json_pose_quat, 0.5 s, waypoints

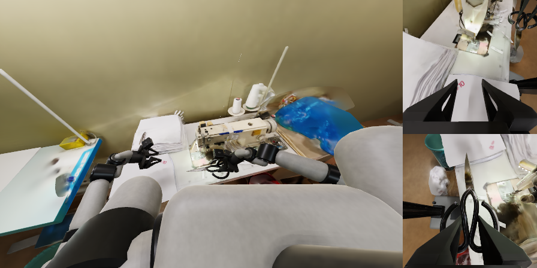R 328 -17 124, -4 62 -78, 100 3 -3, 33. L 380 304 148, 39 -64 -67, -86 -51 -1, 49. Base. Camera 63 61 669, 68 2 -74, 0 -100 -2
{"right": {"position": [0.328, -0.017, 0.124], "rotation": [0.246, -0.659, -0.676, -0.219], "gripper": 0.033}, "left": {"position": [0.380, 0.304, 0.148], "rotation": [0.197, 0.792, -0.453, 0.358], "gripper": 0.049}, "base": [0.000, 0.000, 0.000]}

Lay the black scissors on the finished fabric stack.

{"right": {"position": [0.318, 0.038, 0.131], "rotation": [0.243, -0.653, -0.683, -0.218], "gripper": 0.000}, "left": {"position": [0.353, 0.273, 0.154], "rotation": [0.225, 0.755, -0.518, 0.334], "gripper": 0.050}}
